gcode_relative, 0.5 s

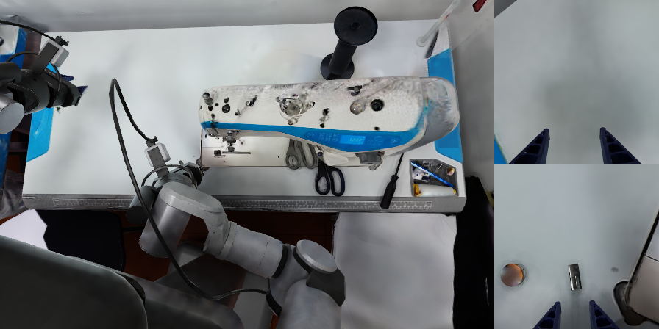R 259 106 46, 40 35 -85, 66 -75 0, 23. L 403 417 109, 54 4 -84, -28 -93 -22, 40. Camera 208 -150 843, 13 12 -98, 26 -96 -8

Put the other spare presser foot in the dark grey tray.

T1 G91 G1 X6.6 Y7.2 Z-18.1 A0.2 B0.2 C0.0 S23.8
